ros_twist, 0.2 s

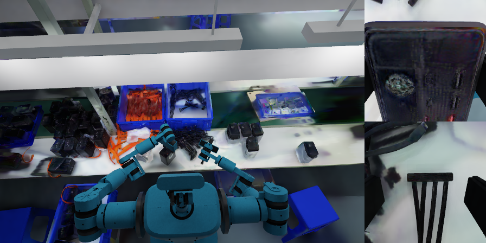R 562 -220 51, 47 -14 -87, -48 -87 -12, 66. L 507 86 141, 2 -2 -100, -63 -78 0, 70. Camera -167 -8 1470, 56 -1 -83, -4 -100 -2

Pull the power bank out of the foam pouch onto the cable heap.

right_twist: {linear: {x: 0.002, y: -0.003, z: -0.004}, angular: {x: 0.00, y: 0.00, z: 0.00}}
right_gripper: {position: 0.067}
left_twist: {linear: {x: 0.000, y: 0.001, z: -0.008}, angular: {x: 0.00, y: 0.00, z: 0.00}}
left_gripper: {position: 0.040}
